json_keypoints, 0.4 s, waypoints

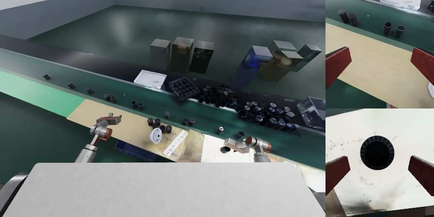R 329 -598 115, 12 -7 -99, -50 -87 1, 84. L 556 421 293, 74 0 -68, 3 -100 2, 84. Base. Camera 62 2 1097, 59 0 -81, 0 -100 0
{"right": {"points": [315.0, -589.4, 233.9, 354.9, -553.1, 114.7, 303.0, -643.3, 115.3]}, "left": {"points": [467.3, 420.3, 374.5, 556.9, 368.8, 294.5, 554.1, 472.7, 292.0]}, "base": [0.0, 0.0, 0.000]}

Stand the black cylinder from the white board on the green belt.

{"right": {"points": [317.2, -587.8, 231.2, 357.8, -551.4, 112.4, 306.0, -641.6, 112.6]}, "left": {"points": [467.2, 420.4, 374.7, 556.9, 368.8, 294.7, 554.2, 472.7, 292.2]}}
